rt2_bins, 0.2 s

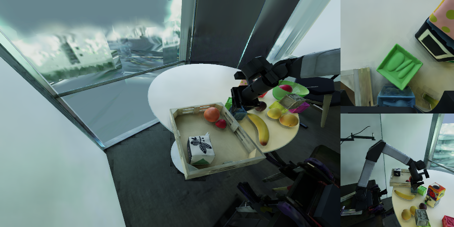R 431 -67 48, 37 -22 -90, -51 -86 0, 47. Camera 307 422 423, 58 -39 -72, -56 -83 0

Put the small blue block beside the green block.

0 128 128 128 128 128 128 29
